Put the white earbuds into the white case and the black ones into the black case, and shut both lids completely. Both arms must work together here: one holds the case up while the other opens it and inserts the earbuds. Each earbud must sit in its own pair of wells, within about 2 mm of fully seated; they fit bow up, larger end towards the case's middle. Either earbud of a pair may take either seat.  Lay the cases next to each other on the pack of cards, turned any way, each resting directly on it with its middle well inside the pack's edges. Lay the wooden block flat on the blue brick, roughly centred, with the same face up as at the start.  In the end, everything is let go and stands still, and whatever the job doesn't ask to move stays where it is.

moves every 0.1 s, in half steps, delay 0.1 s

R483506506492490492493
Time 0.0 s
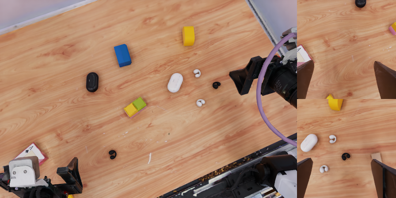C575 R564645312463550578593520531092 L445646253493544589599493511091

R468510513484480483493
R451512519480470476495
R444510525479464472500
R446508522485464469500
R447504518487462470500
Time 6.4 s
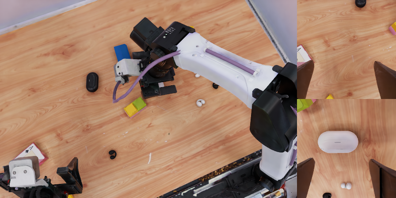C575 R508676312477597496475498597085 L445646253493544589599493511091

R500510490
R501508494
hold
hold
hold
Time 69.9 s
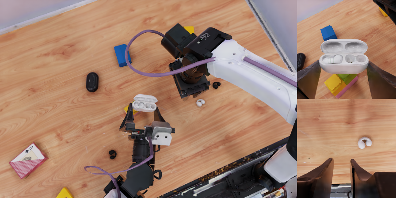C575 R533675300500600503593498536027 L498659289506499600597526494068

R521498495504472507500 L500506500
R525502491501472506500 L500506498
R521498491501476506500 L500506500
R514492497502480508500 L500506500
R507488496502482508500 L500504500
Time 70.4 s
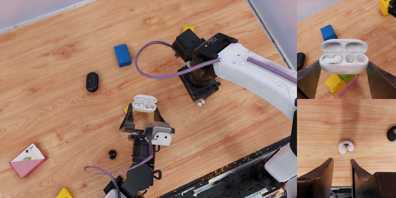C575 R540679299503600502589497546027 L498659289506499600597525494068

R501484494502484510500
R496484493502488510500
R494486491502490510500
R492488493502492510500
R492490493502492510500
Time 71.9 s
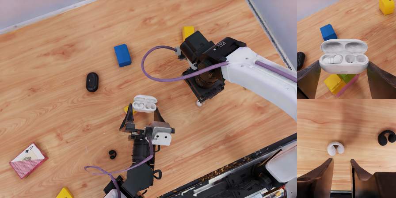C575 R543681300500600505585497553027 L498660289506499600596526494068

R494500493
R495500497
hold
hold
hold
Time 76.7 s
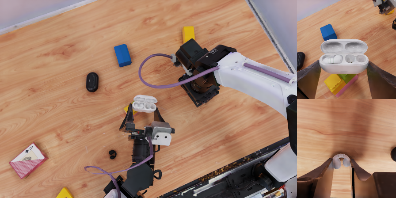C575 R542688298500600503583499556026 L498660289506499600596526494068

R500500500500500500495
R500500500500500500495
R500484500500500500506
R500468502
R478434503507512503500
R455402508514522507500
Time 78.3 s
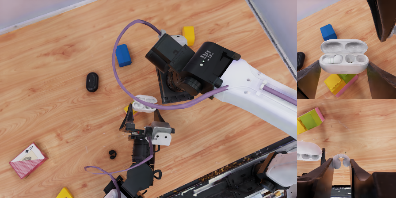C575 R513655293483595524597513519026 L498660289506499600596526494068

R454432486512542528500
R469458497511532522500
R477474505512522518500
R482486510513516513500
R486494509512512510500
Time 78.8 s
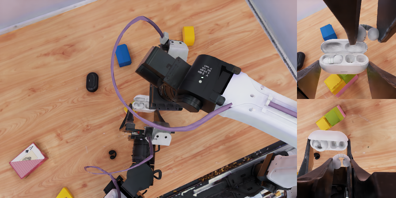C575 R505651289478593530597523502026 L498660289506499600596526494068

R489496506510508508500
R490496508510506508500
R492498510510506508500
R490498508510506508500
R490494508512506508500
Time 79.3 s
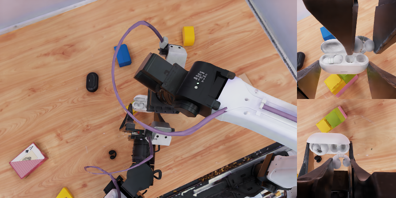C575 R504654288477593530597523501026 L498660289506499600596526494068

R490488510511504506500
R492484512511504506500
R497480513510504506500
R497482513510504506500
R498482511509504504500
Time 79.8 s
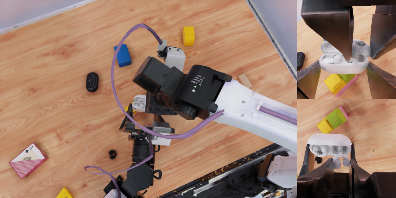C575 R503655288477592531597524501026 L498660289506499600596526494068

R498482511509504504500
R500482510507504505500
R499484506507504505500
R499486504505502503500
R498494502
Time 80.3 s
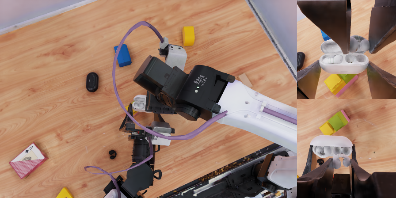C575 R503653290475590535596526500026 L498660289506499600596526494068

hold
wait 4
R497510497493502497500
R494518493489502496500
R493524495491502496500
R491526496491502498500
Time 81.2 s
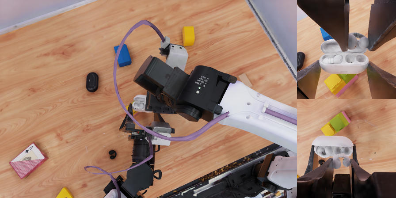C575 R503654290476591535597526499026 L498660289506499600596526494068

R491520496494500499500
R492518500494500501500
R490524502494498501500
R492524502494498499500
R496528499494498499500
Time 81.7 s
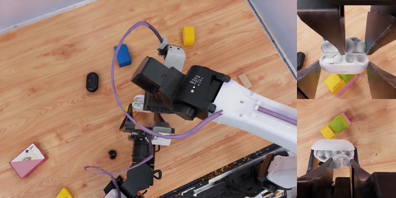C575 R502655290477591535597526498026 L498660289506499600596526494068

R498528498493498497500
R500524498493498497500
R500520498493498497500
R502518498494498499500
R502516498494498499500
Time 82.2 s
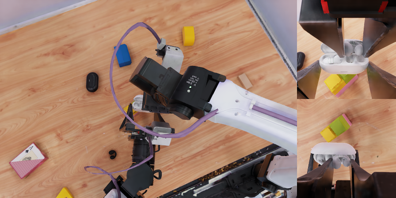C575 R501657291477591535597526498026 L498660289506499600596526494068

R502516498494498499500
R502514498494500499500
R502512498
R502510498
R500504500
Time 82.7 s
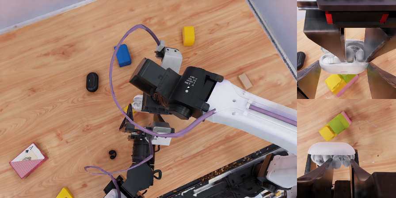C575 R501659290477592533597525498026 L498660289506499600596526495068

hold
hold
hold
R500500502500500500514
R500500502500500500505
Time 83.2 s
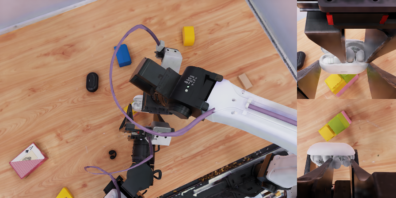C575 R501659290476592532597526498026 L498660289506499600596526495068

hold
R498498498502498500495 L504498501
L504498501
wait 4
R504490499
R505482497
R510468498500502498500
R512454499
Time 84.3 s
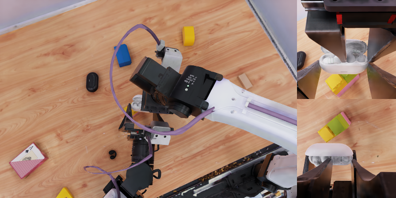C575 R502659290477592532597525498031 L497660289506500600596526494068

R510442508489500498500
R508436517478498501500
R502454536464492502500
R501484549452488498500
R502504526458486497500
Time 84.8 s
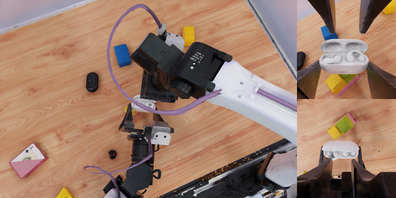C575 R501650296475594525596527495031 L498660289506499600596526494068

R499514513458484497500
R498508502459482501500
R489496506462484504500
R491508506472490504500
R500514492480494500500
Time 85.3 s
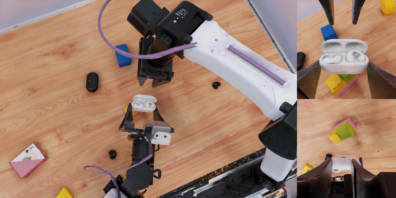C575 R499654304476597504597524496031 L498660289506499600597526494068

R500510482488494501500
R496502482492496502500
R496508480492496502500
R495512479492498502500
R494516475492498502500
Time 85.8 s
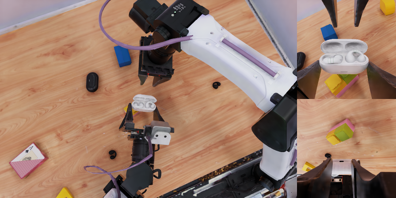C575 R499657305476597499597524496031 L498660289506499600597526494068

R491514475494498501500
R487506478
R487498480
R490496484
R495496485
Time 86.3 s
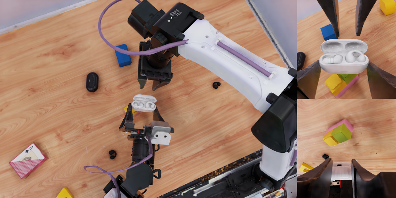C575 R499660303477597498597523497031 L498660289506499600597526494068

R495494485
R495492485
R495492487
R495490489
R498490492
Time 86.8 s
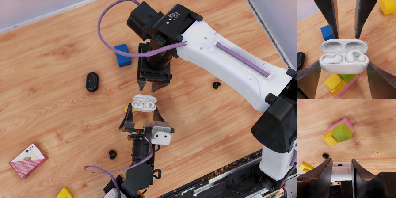C575 R498660302477597496597523497031 L498660289506499600597526494068

R499492496
R502492498
R502492500
R502492500
R502494500
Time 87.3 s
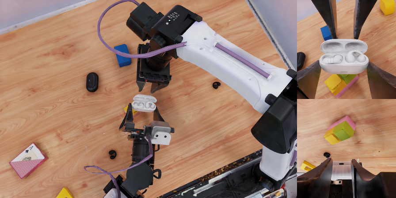C575 R498660301476597496597524496031 L498660289506499600597526494068

R502496500
hold
hold
hold
R508476508506502501495
R514450517512504499495
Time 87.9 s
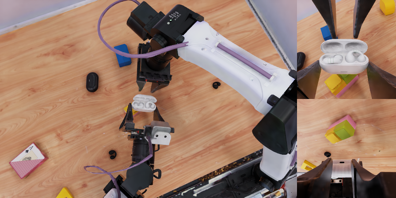C575 R498659301476597496597524496030 L498660289506499600597526494068

R510438492516504500492
R501432467521506502492
R498448462520506500492
R492480446518506496492
R492510455515508493492
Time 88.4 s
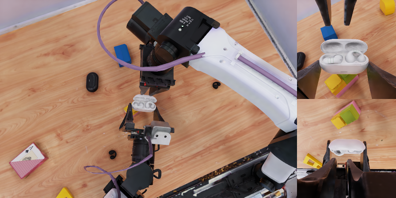C575 R498647295472596504596528498017 L498660289506499600597526494068

R491532461512510491493
R485526477513510495494
R482520494515510501495
R483520506513510503500
R487518513513508501500
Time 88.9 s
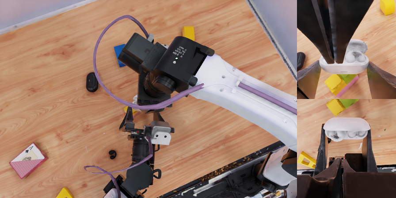C575 R497651284477597507597524497002 L498660289506499600597526494068

R485520516511506502500
R485522516511504502500
R487526515508504500500
R489526515508502500500
R486522519508502500500
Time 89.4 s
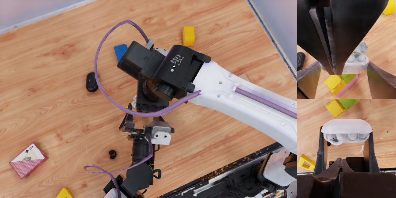C575 R496653283476597508597524496002 L498660289506499600597526494068

R488526519508502500500
R488522519508502500500
R491522516508502498500
R491518516508502498500
R491516516508502498500
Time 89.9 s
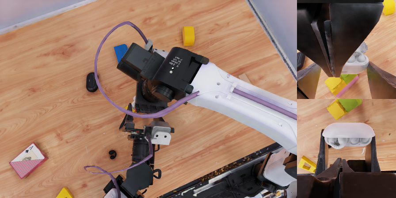C575 R496655284475597509597525497002 L498660289506499600597526494068

R494516518506502499500
R495516515506502499500
R495516515505502497500
R498514511
R498512509
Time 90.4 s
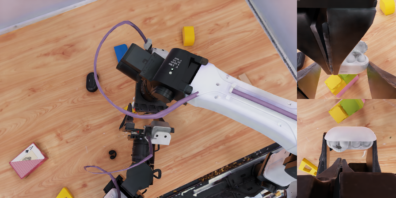C575 R495655285475596512597525497002 L498660289506499600597526494068

R499510504
R498506500
hold
hold
hold
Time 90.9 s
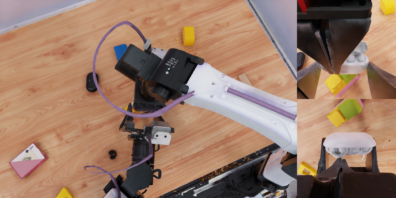C575 R495657286477596512597524496002 L498660289506499600596526494068

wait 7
R497498505498500502500
R494500511
R494500511
R495500515
R500500518
R502498518
R502500518
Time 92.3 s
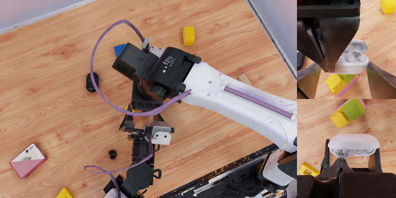C575 R493657287476596512597524496002 L498660289506500600596526494068

R504500520
R504500518
R505498511
R506498507
R503498505
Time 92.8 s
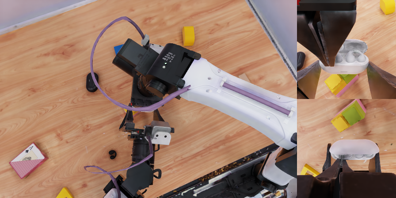C575 R493657289476596513597524495002 L498660289506500600596526494068

R503498505
R503498505
R505500505
R505502503
hold
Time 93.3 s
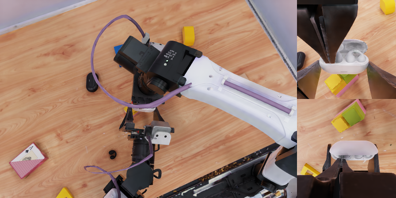C575 R494657290476596512597525496002 L498660289506500600596526494068

hold
hold
hold
R503494497500502500526
R507484496500500500526
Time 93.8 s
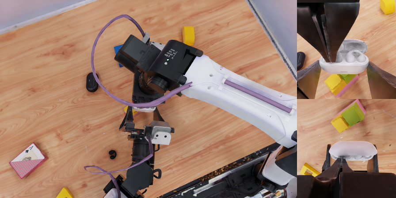C575 R494656290475596512597525497005 L498660289506500600596526494068

R509478496500502502519
R507472496
R512458508497500505500
R519446514493500506500
R523456540489498506500
